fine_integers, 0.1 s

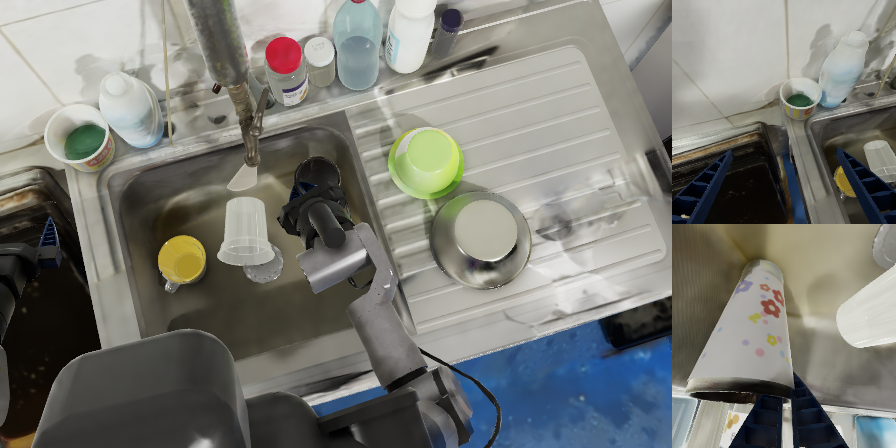R 480 -217 146, 68 9 -72, -25 96 -12, 6. L 441 214 386, 81 -12 -57, -17 -99 -3, 101. Camera 32 -171 1433, 27 -7 -96, -25 -97 0
47988,-21665,14647,-3635,23530,-192,613,44086,21416,38618,27268,-2547,14315,10100

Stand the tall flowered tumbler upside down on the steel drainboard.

47937,-21607,15483,-3681,23534,-191,0,44074,21405,38603,27258,-2535,14303,9710
